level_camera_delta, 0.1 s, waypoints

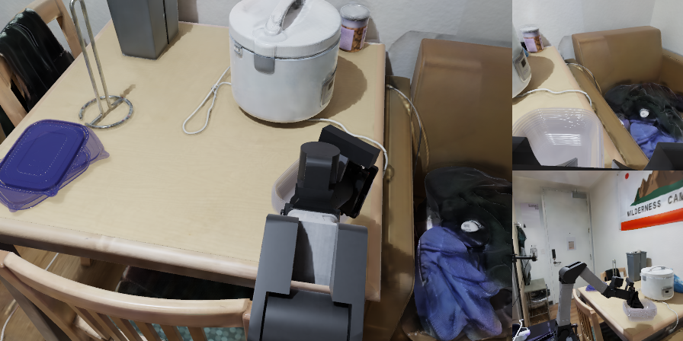R 180 635 572, 59 31 74, 78 3 -63, 38. Camera 753, 0 72 70, 100 0 0

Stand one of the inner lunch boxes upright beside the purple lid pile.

R500520497498500500501
